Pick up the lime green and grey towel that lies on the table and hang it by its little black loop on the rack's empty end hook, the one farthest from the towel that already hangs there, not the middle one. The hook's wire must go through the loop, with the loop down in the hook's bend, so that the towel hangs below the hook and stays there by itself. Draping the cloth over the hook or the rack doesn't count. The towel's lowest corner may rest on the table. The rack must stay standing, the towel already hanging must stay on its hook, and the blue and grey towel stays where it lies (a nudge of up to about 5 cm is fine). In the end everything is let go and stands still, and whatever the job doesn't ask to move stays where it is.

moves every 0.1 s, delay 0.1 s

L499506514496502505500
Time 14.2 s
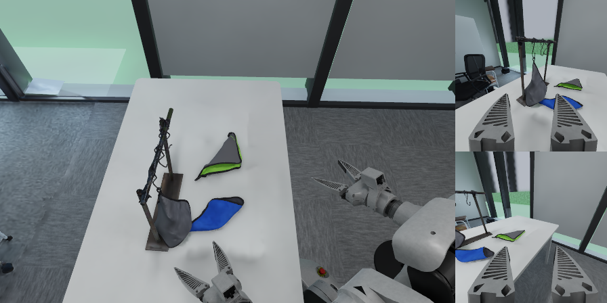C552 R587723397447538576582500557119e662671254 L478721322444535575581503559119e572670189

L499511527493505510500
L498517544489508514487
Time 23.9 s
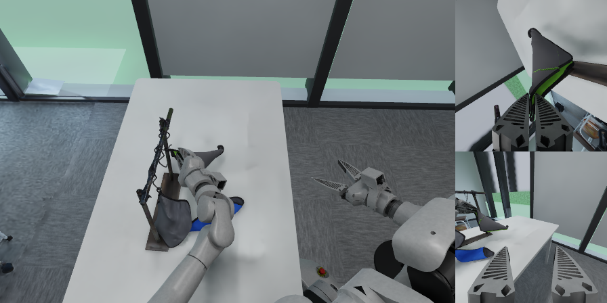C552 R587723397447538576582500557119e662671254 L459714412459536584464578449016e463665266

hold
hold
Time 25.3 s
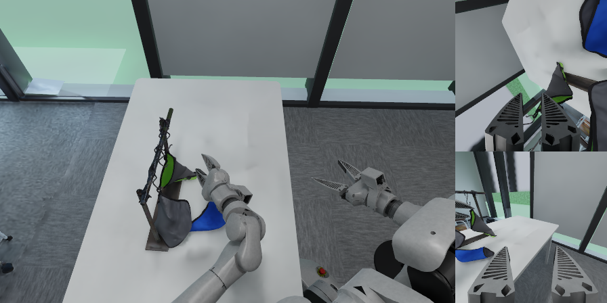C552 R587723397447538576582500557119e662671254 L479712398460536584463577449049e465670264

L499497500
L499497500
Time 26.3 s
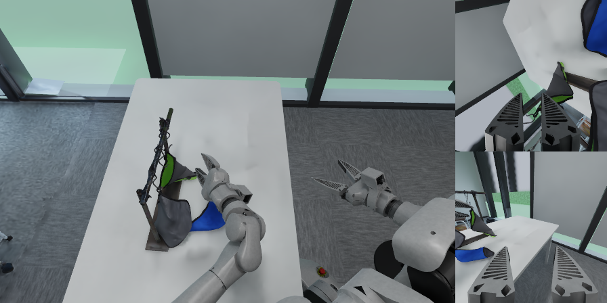C552 R587723397447538576582500557119e662671254 L479711398460536584463578449049e465670264

hold
hold
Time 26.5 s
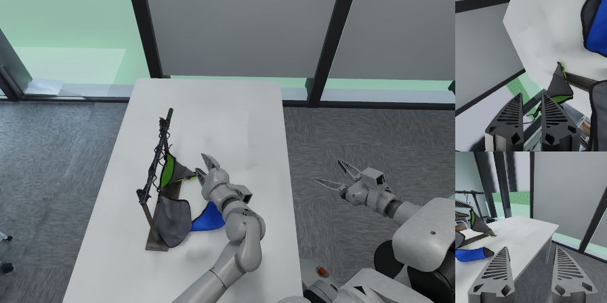C552 R587723397447538576582500557119e662671254 L479711398460536584463578449049e465670264

hold
hold
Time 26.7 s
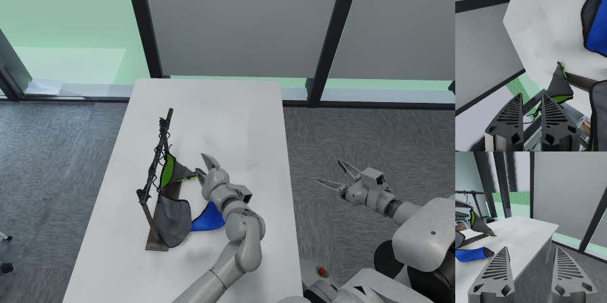C552 R587723397447538576582500557119e662671254 L479711398460536584463578449049e465670264

hold
hold
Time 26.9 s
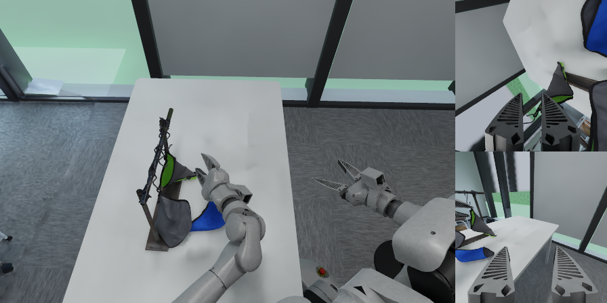C552 R587723397447538576582500557119e662671254 L479711398460536584463578449049e465670264

done
